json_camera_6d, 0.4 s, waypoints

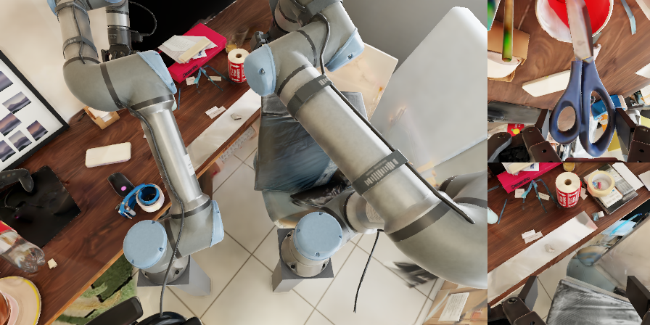R 85 -309 793, -11 3 99, 96 -24 11, 88. L -444 -309 1065, -3 95 31, 98 8 -16, 70. Camera 971, -1 -48 -87
{"right": {"position": [0.085, -0.309, 0.793], "rotation": [-0.243, -0.970, 0.006, 0.964, -0.241, 0.110], "gripper": 0.088}, "left": {"position": [-0.444, -0.309, 1.065], "rotation": [0.179, -0.297, 0.938, 0.983, 0.084, -0.161], "gripper": 0.070}}

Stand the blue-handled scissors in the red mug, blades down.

{"right": {"position": [0.085, -0.309, 0.792], "rotation": [-0.244, -0.970, 0.005, 0.964, -0.242, 0.114], "gripper": 0.088}, "left": {"position": [-0.443, -0.295, 1.098], "rotation": [0.180, -0.308, 0.934, 0.983, 0.090, -0.160], "gripper": 0.029}}
